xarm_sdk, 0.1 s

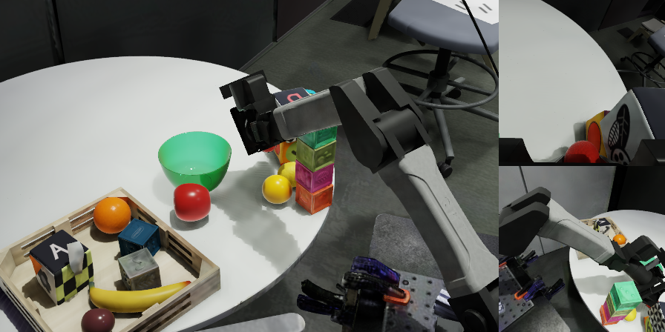R 447 -435 78, 27 -82 -51, -82 -47 32, 38. Camera 165 562 822, 24 -75 -62, -95 -30 0
arm.set_servo_cartesian([446.8, -435.5, 78.3, 147.8, -53.2, -33.3])
arm.set_gripper_position(437)

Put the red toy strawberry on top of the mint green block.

arm.set_servo_cartesian([463.9, -411.8, 164.5, 147.4, -54.5, -31.3])
arm.set_gripper_position(315)
